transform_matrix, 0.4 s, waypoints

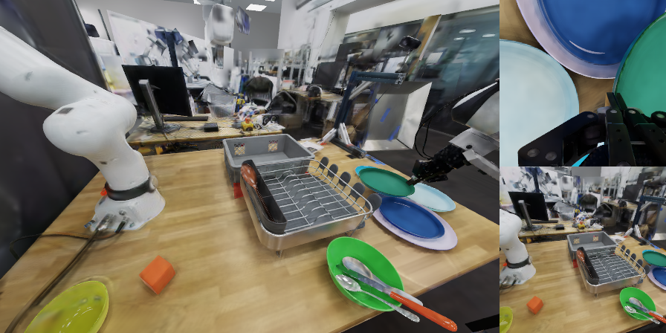R 557 -214 88, 20 38 -90, 44 79 43, 2. Camera 272 552 469, 80 -25 -55, -28 -96 2
matrix: -0.877 0.435 0.202 0.557 0.480 0.791 0.380 -0.214 0.006 0.430 -0.903 0.088; gripper: 0.002

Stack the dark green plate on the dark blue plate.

matrix: -0.914 0.363 0.178 0.465 0.405 0.804 0.436 -0.243 0.015 0.471 -0.882 0.086; gripper: 0.000
